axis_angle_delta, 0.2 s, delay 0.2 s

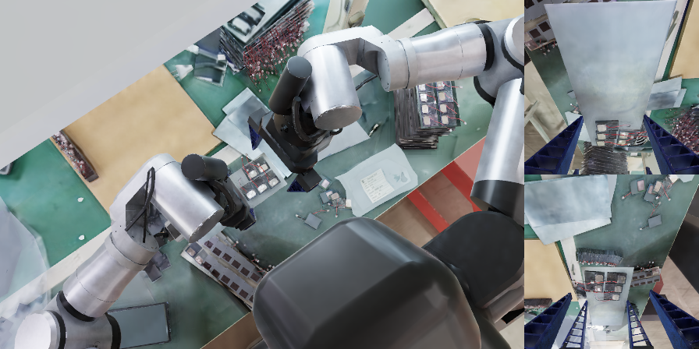R 306 -119 210, -2 26 -97, -100 -5 0, 102. L 310 -36 175, 0 -26 -97, 100 0 0, 79. Camera 148 22 1119, 17 -12 -98, -59 -81 0

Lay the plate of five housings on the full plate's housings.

right position: 0.6 3.3 -1.5; rotation: 0.02 -0.02 -1.00 2.6; gripper: 10.3
left position: 0.1 0.1 0.0; rotation: 0.75 -0.47 0.47 0.3; gripper: 7.5
